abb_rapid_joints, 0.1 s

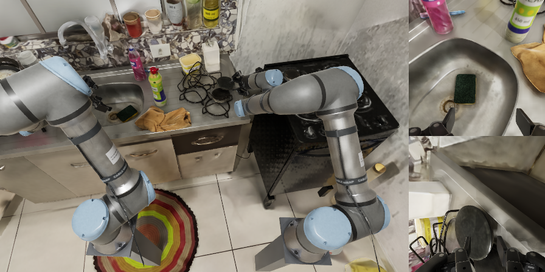R joints -70 -144 -89 7 109 76, 792 -117 178, 50 54 -68, -53 -43 -73, 42. L joints -47 -115 -113 -39 57 84, 598 527 226, 40 -37 -84, -68 -73 0, 87. Camera -176 -10 1159, 54 3 -84, 4 -100 -2
T_ROB_R: MoveAbsJ [-69.9,-143.5,-89.2,6.9,109.4,76.3], vmax, fine, tool0;
T_ROB_R: g_MoveTo 41.9;
T_ROB_L: MoveAbsJ [-47.5,-115.4,-112.9,-38.5,57.3,84.3], vmax, fine, tool0;
T_ROB_L: g_MoveTo 87.5;

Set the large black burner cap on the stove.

T_ROB_R: MoveAbsJ [-69.3,-145.1,-89.6,11.4,108.5,77.7], vmax, fine, tool0;
T_ROB_R: g_MoveTo 42.6;
T_ROB_L: g_MoveTo 87.2;
